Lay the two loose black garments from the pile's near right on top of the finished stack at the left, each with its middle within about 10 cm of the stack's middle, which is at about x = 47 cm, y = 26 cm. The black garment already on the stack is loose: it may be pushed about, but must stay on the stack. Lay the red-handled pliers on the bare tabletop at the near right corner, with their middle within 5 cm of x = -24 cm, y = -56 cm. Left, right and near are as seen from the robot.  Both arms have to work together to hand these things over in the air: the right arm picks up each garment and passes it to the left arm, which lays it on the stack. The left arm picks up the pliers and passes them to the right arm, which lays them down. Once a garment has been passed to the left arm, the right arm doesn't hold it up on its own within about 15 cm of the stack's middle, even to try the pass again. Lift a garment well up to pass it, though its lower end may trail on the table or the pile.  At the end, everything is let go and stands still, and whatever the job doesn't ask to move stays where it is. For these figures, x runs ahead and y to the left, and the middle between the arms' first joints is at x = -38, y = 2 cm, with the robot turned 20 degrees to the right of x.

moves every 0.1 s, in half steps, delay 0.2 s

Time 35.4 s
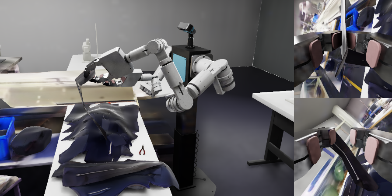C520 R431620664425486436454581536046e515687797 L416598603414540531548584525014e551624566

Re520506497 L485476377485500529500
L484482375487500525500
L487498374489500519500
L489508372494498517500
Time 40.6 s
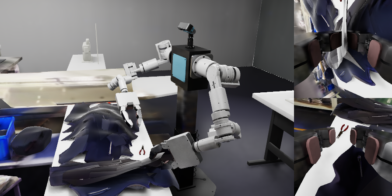C520 R482694643529552420406499466046e469655810 L509697546430554548543584467012e619663562

R500494496 L500500500500500500506
hold
hold
hold
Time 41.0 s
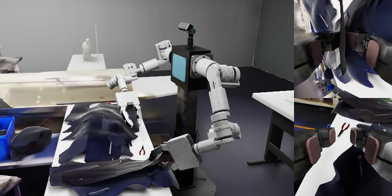C520 R482695643529554421406499465046e470655807 L509698546430554548543584468015e619664563

hold
hold
hold
hold
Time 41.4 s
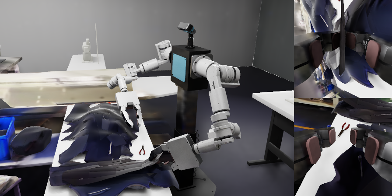C520 R482694643529554421406499465046e469655807 L509698546430554548543584468015e619664563

hold
L502500501500500500514
L503498499500500500514
L506494496500500500513
L509492493500500500514
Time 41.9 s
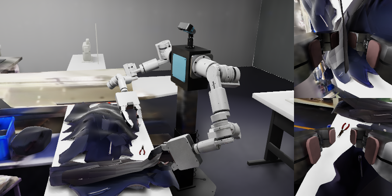C520 R482694643529554421406499465046e470655807 L509699546430554548543584468024e619664563

L521482484500500500505
L532472478500500500505
L532446471490504492508
L529424468480508486509
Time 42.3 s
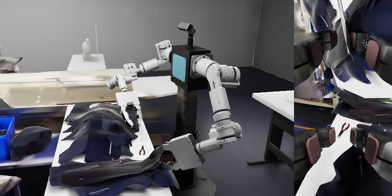C520 R482694643529554421406499465046e470655807 L513696544431554548543584468040e619661560

L475430497465516481500
L424448527455522473505
L405458538453522472507
L404470546453524470500
